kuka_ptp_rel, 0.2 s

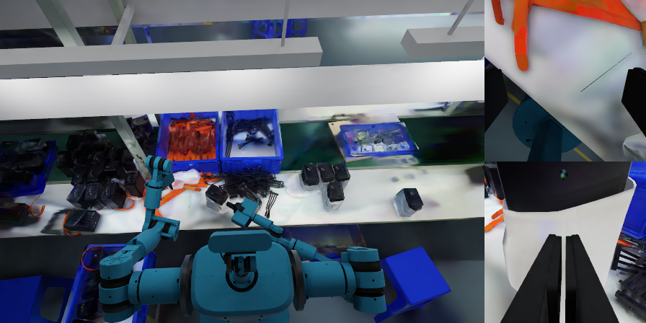R joints 111 -90 26 78 -18 -11 -142, 464 63 146, 57 80 -20, 81 -58 1, 2. L joints -127 -94 104 -93 -4 130 -65, 527 398 192, 1 3 -100, 74 -67 -1, 72. Camera -167 -8 1470, 56 -1 -83, -4 -100 -2

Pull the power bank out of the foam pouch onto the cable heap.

R: PTP_REL {A1 0.40, A2 -1.65, A3 0.25, A4 -2.83, A5 -0.42, A6 2.12, A7 -0.19}
R: GRIP(0.0)
L: PTP_REL {A1 -0.31, A2 -0.19, A3 -0.33, A4 0.55, A5 0.31, A6 -0.09, A7 -0.87}
